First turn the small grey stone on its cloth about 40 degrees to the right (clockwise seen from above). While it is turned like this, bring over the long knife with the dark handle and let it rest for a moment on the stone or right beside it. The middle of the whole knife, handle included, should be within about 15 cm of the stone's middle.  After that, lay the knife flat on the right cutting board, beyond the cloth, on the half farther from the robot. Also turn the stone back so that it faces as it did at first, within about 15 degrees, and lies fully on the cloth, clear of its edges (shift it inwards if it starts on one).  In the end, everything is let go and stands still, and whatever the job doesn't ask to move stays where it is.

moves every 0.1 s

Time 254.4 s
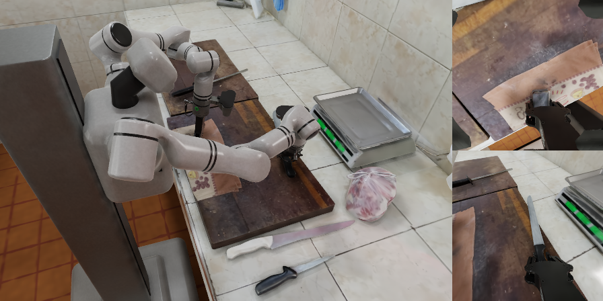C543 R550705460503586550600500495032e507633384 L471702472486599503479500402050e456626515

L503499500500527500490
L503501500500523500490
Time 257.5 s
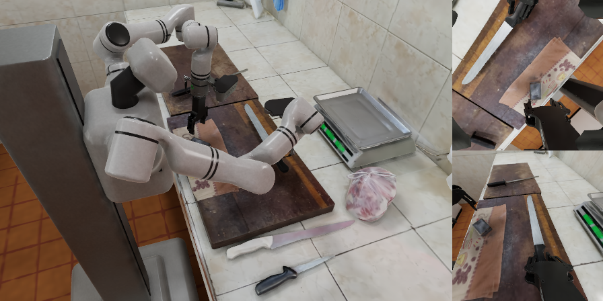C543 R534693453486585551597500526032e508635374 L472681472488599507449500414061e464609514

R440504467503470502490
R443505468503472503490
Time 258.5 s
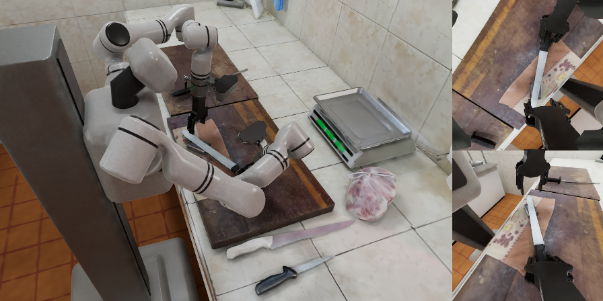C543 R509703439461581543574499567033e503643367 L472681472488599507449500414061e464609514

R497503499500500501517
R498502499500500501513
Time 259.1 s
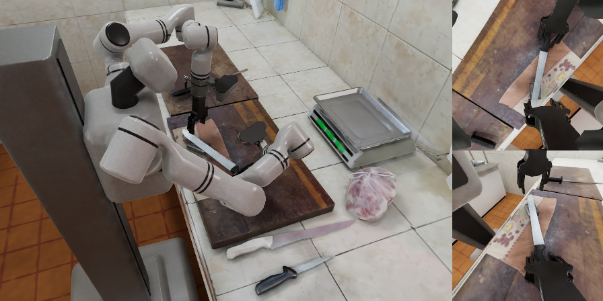C543 R508703439460581542573500569047e504642368 L472681472488599507449500414061e464609514

R499501499500494500500
R499501499500495501500
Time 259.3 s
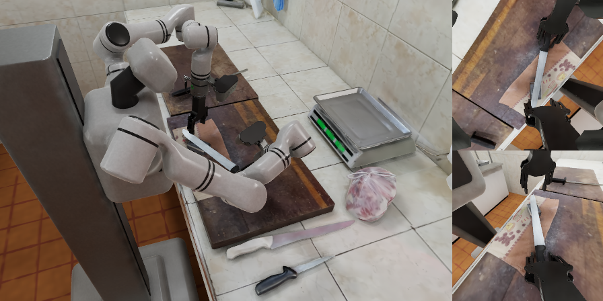C543 R508703439458581541570500572047e504641369 L472681472488599507449500414061e464609514

R500500499499496501500
hold
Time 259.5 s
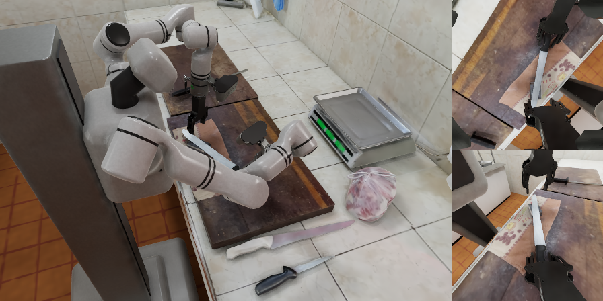C543 R508703440457581540568500573047e505640370 L472681472488599507449500414061e464609514

hold
R500501498
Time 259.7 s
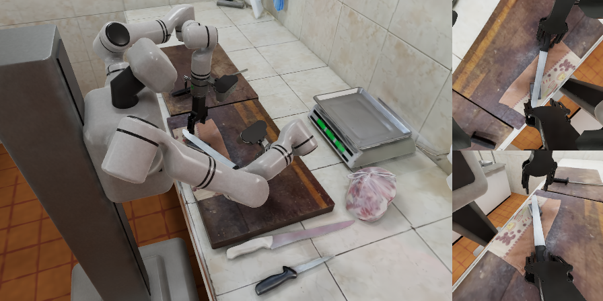C543 R508703440457581540568500573047e505640371 L472681472488599507449500414061e464609514

R500501498
hold
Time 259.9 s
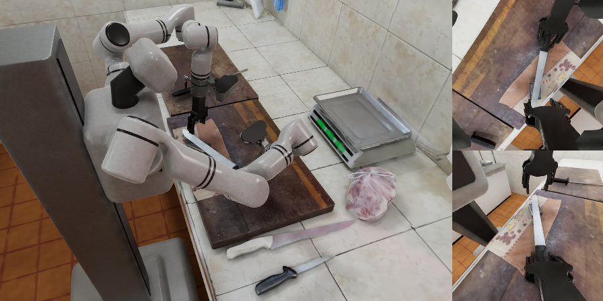C543 R508703439457581539568500574047e505640370 L472681472488599507449500414061e464609514

hold
hold
hold
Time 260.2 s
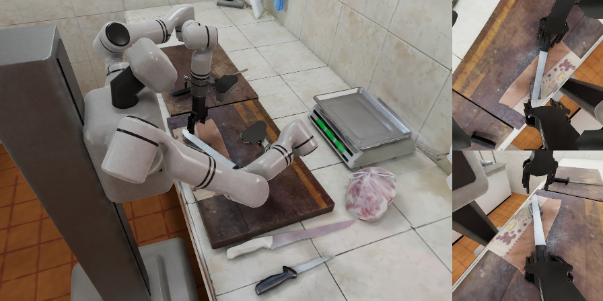C543 R508703439457581539568501574047e505640370 L472681472488599507449500414061e464609514

R500500500500500499467
R500500500500500499467
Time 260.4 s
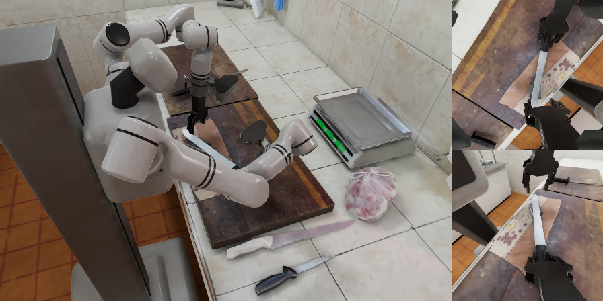C543 R508703439457581539567500574034e505640370 L472681472488599507449500414061e464609514

R500501500500500500479
R500501500500500500483 Le500494501
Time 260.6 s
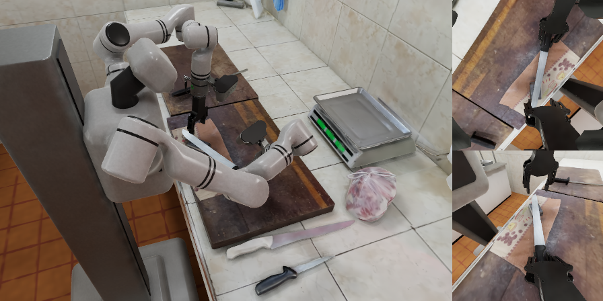C543 R508703439457581539567500574033e505640370 L472681472488599507449500414061e464609514

R500501500500500500482 Le500494501
R500500500500500500482
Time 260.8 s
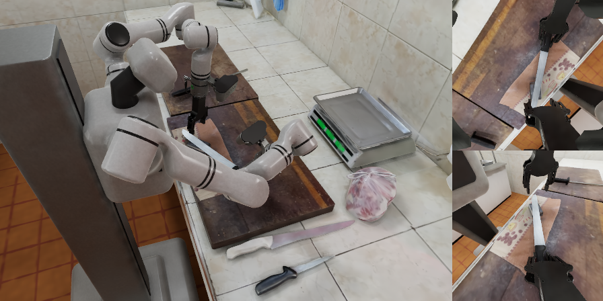C543 R508703439457581539567500574033e505640370 L472681472488599507449500414061e464608515

R500495500
R500489500
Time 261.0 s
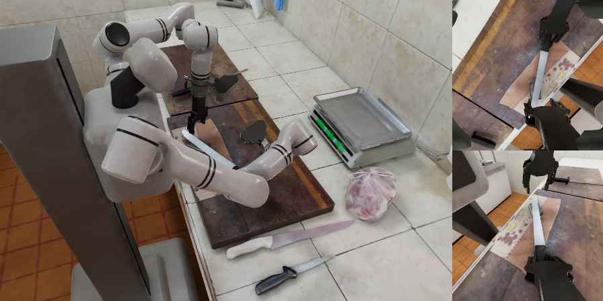C543 R508703439457582539568501574033e506640370 L472681472488599507449500414061e464608515

R503479501500501500490
R505471503501502500490
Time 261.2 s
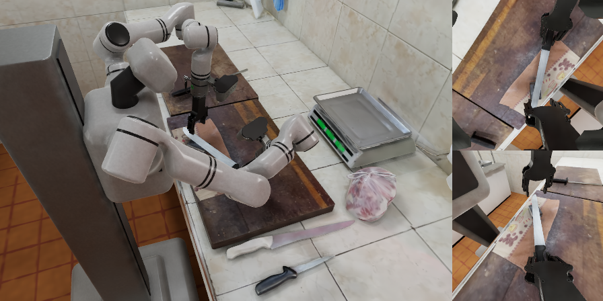C543 R508698439457582539569501573033e506639370 L472681472488599507449500414061e464608515

R524479506500512498490 Le500490502
R542491507497521497490 Le500489502
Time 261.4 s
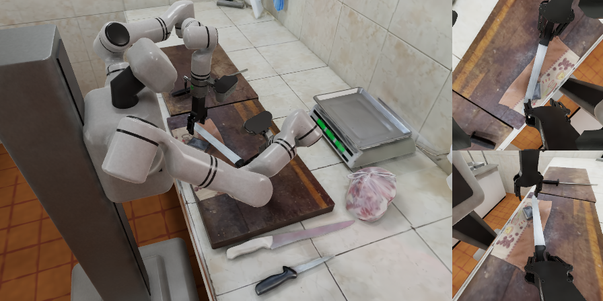C543 R514695440463583542577502564033e508637369 L472681472488599507449500414061e464606515

R552498507497525496490
R552499508497526496490
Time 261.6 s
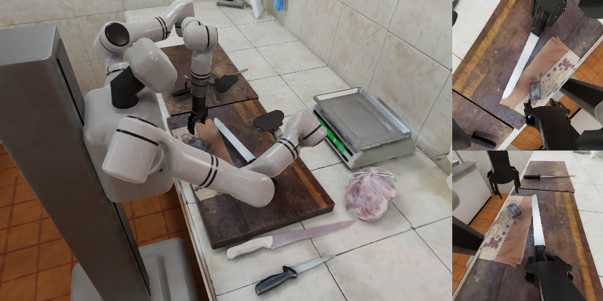C543 R525696441474585545588502548033e508636368 L472681472488599507449500414061e464606515

R539507507498519497490
R526514506499512498490
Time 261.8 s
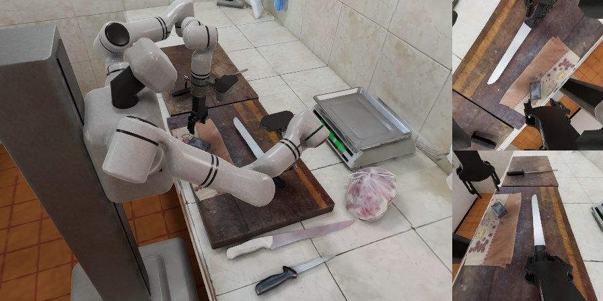C543 R533698441482587546593500536033e509636369 L472681472488599507449500414061e464606515

R511517504500506500490
R501515504
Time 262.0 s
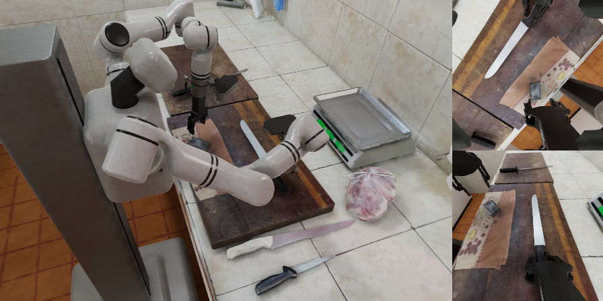C543 R535701442483587547594500534033e508636369 L472681472488599507449500414061e464606515

R498511503 L497506502
R499507502 L495513504
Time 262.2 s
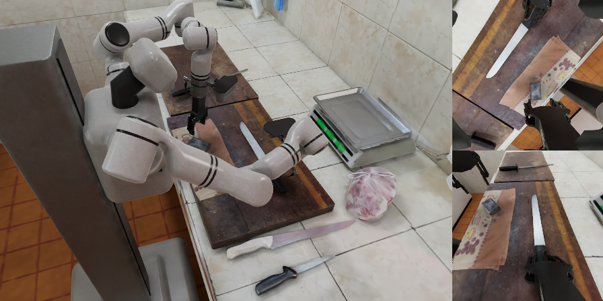C543 R535704442483587547594500534033e508637370 L472683473489599508449501414061e463606516

R499503503501500500530 L493515504
R498501503500500500530 L493514503
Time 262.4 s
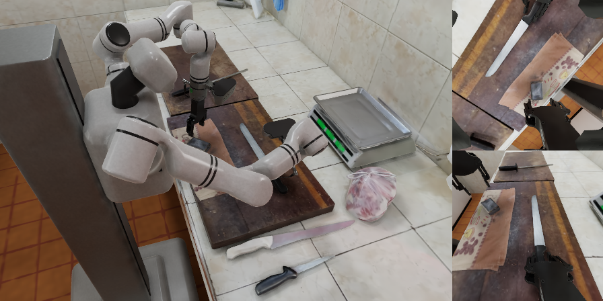C543 R535704442483587547594500533047e507637370 L470685474489599508449501414061e462608517

R498500502500500500523 L496508501
R499499502501500500506 L498503500
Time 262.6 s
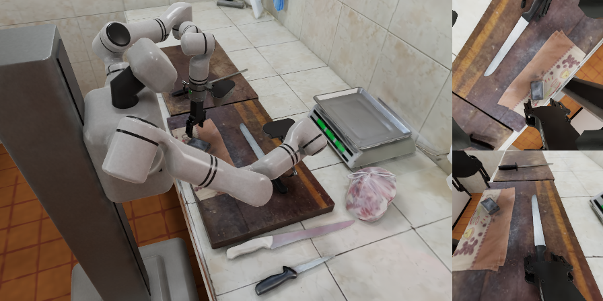C543 R535704442484587547594500533061e507637370 L470687474488599508449501414061e461609517

R499499502
hold
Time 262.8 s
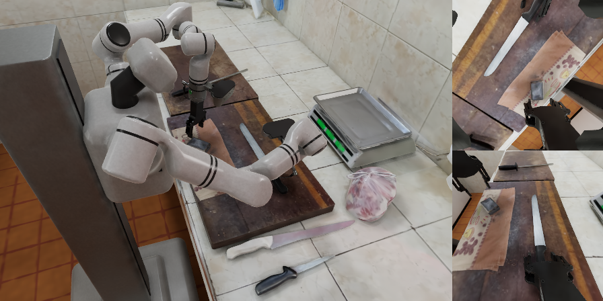C543 R535704442484587547594500533061e507638369 L470687474488599507449500414061e461609517

R499499501
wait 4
R501490498 L502512498
R501480496 L505523497500498500500
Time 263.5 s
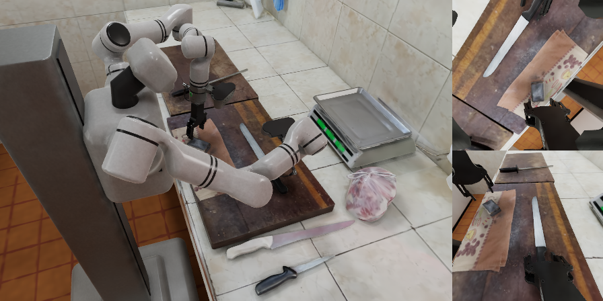C543 R534702442483586547594500533061e508637369 L471690474489599508449501414061e461611517

R506467488 L504528496
R509458481 L503530496
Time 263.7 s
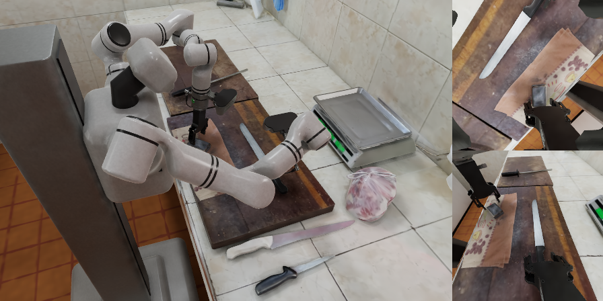C543 R535695439483586548594501533061e509635367 L472696474489599508450501413061e461615516

R511464481 L500525497
R509473483 L499519498
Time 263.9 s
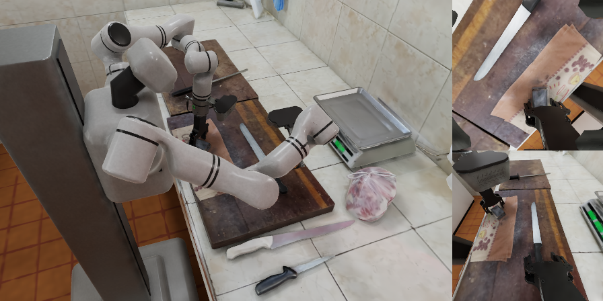C543 R537688436483586548594500533061e511632365 L472701473488599507450501413061e460618516

R505486490 L500512499
R503495497 L500508499
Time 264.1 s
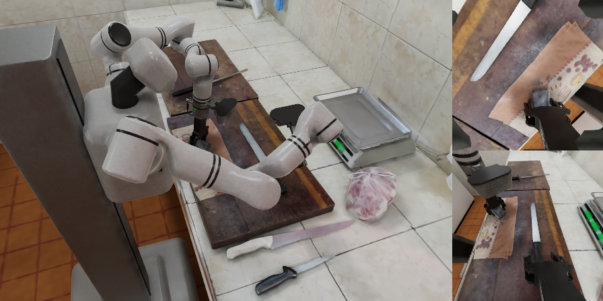C543 R537686434483586548594500533061e512631364 L472703473488599507450500413061e460619515

L500504500500499500476
L500502500500499501476
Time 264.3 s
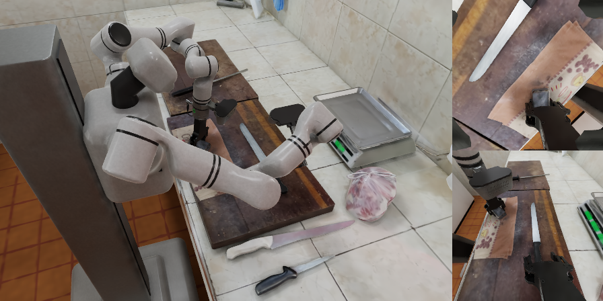C543 R537686434483586548594500533061e512631364 L471704473488599507450500413051e460620515

L500501500500500500485
L500500500500500500489
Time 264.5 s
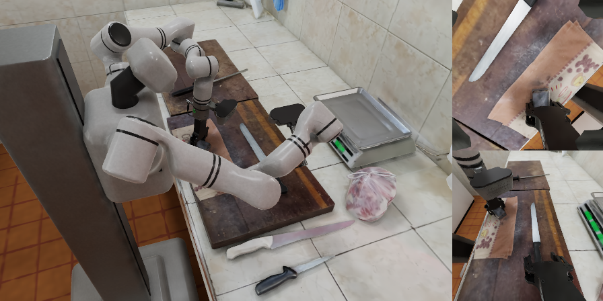C543 R537686434483586548594500533061e512631364 L471704473488599507450500413050e460620515

L500500500500500500489
L500500500500499500489
L500496500
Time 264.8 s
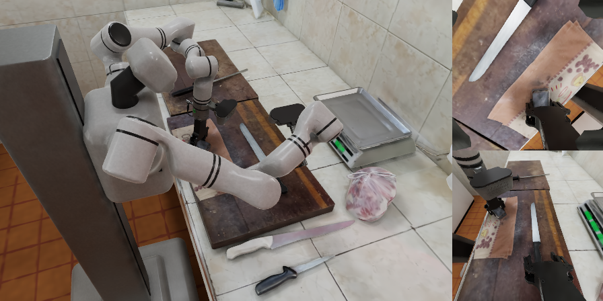C543 R537686434483586548594500533061e512631364 L471704473488599507451500413050e460620515

L500492500
L501492501500493500490
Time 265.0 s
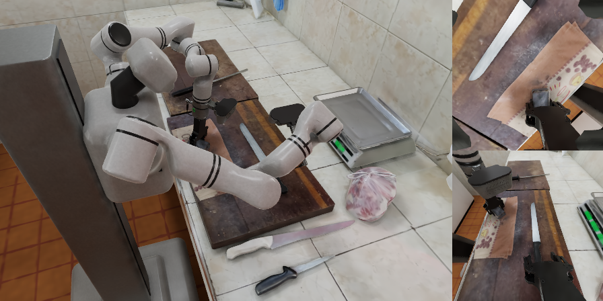C543 R537686434483586547594500533061e512631364 L471702472487599506453500412050e460619515

L502495502500485500490
L501497502501478500490
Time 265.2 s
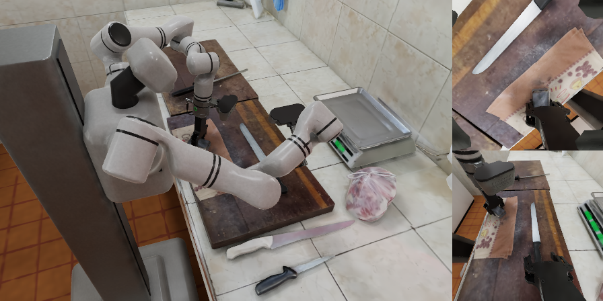C543 R537686434483586547594500533061e512631364 L471702472487599505465500406050e459619516

L500498502501474500490
L500499501500474500490
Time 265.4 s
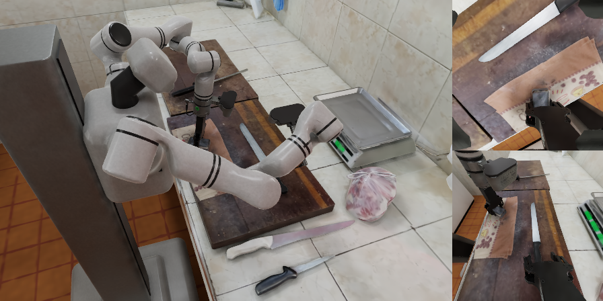C543 R537686434483586547594500533061e512631364 L472702473486599502484500401050e458620517

L499499501500474500490
L499501501500478500490
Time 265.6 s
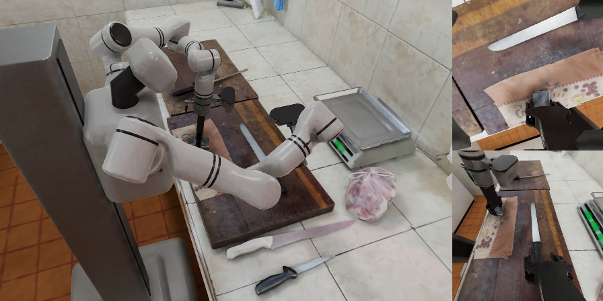C543 R537686434483586547594500533061e512631364 L471702473486599500503500400050e456621518

L500503500500481500490e490511503
L501505500500489500490e493511501
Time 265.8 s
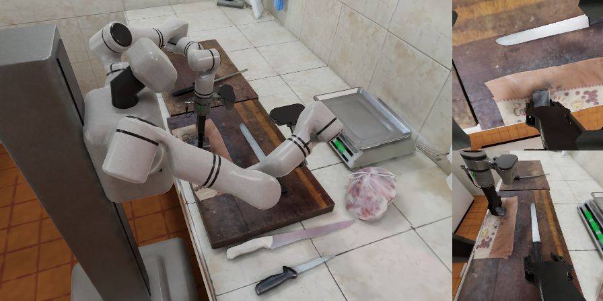C543 R537686434483586547594500533061e512631364 L472702473486599498515500401050e455622518

L499507500
L499504500500500500514
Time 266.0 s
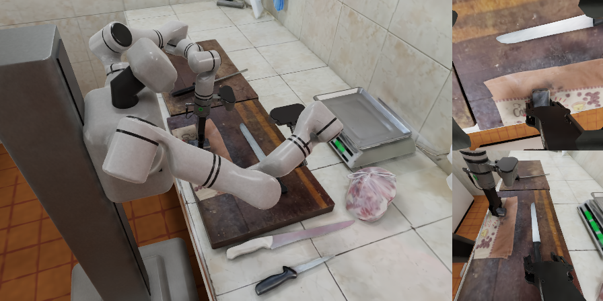C543 R537686434483586547594500533061e512631364 L471704473486599498516501401051e454624518

L500501499499500500513
L500500499499501500510
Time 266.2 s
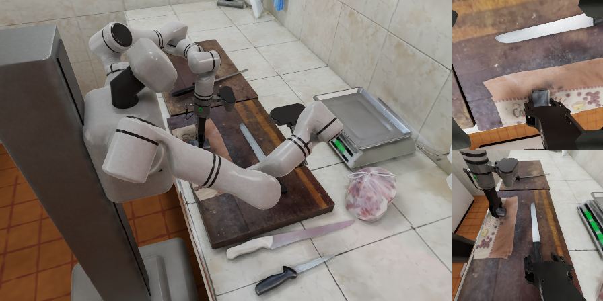C543 R537686434483586547594500533061e512631364 L471704473486599498516500401061e454624518

hold
hold
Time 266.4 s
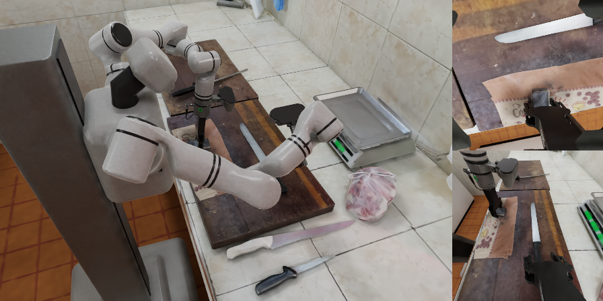C543 R537686434483586547594500533061e512631364 L471704473486599498515500401061e454624518

hold
L500489501
L500479501
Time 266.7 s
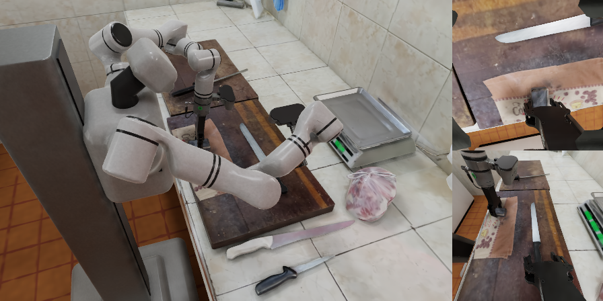C543 R537686434483586547594500533061e512631364 L471701472486599497516499401061e454622519

L501464502
L501453502
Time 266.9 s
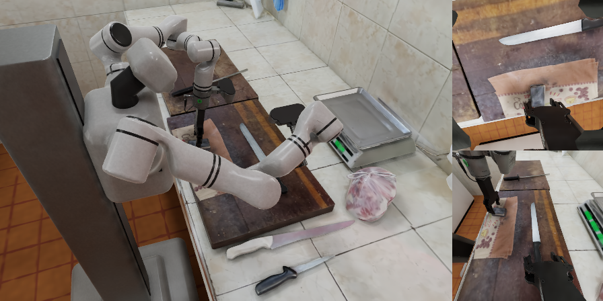C543 R537686434483586547594500533061e512631364 L471693472485599496516499401061e456618519

L502459503
L502469504
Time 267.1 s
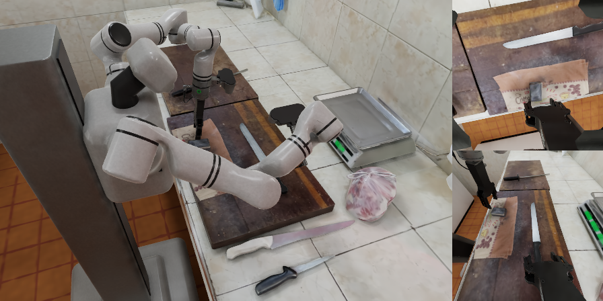C543 R537686434483586547594500533061e512631364 L471685472485599497516499401061e457613520

L501484502
L501495502
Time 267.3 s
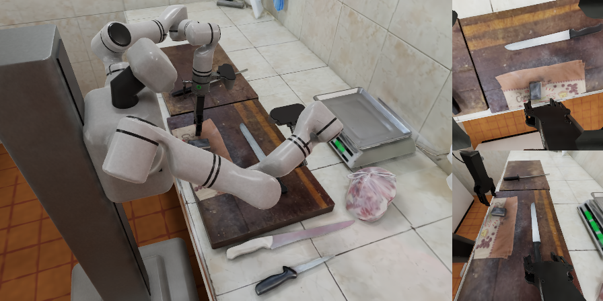C543 R537686434483586547594500533061e512631364 L471683472486599497516499401061e458611520

hold
hold
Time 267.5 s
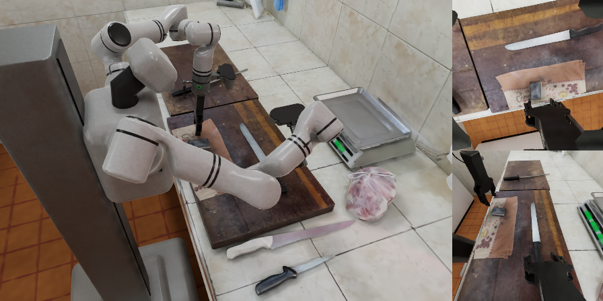C543 R537686434483586547594500533061e512631364 L471683472486599497516499401061e458611520

hold
hold
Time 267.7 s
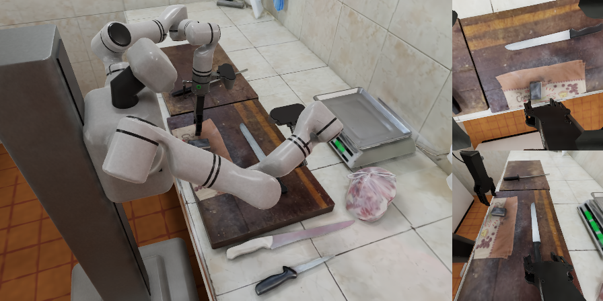C543 R537686434483586547594500533061e512631364 L471683473486599497516499401061e458611520

hold
hold
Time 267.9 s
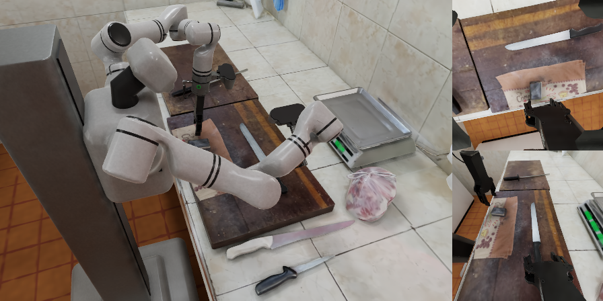C543 R537686434483586547594500533061e512631364 L471683473486599497516500401061e458611520

hold
hold
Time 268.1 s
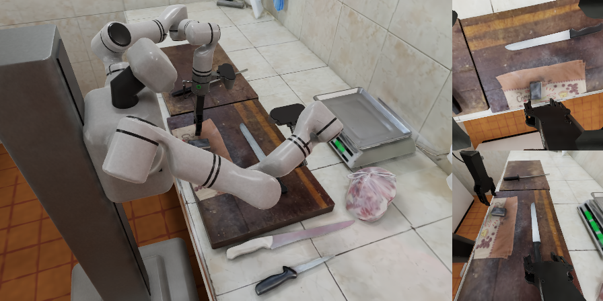C543 R537686434483586547594500533061e512631364 L471683473486599497516500401061e458611520

hold
hold
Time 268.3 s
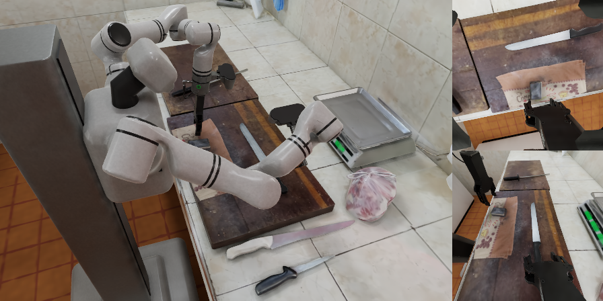C543 R537686434483586547594500533061e512631364 L471682473486599497516500401061e458611520

hold
hold
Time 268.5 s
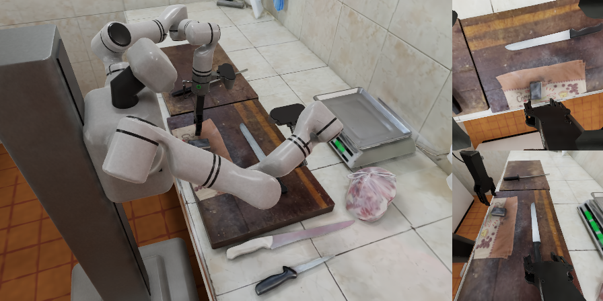C543 R537686434483586547594500533061e512631364 L471682473486599497516500401061e458611520

done
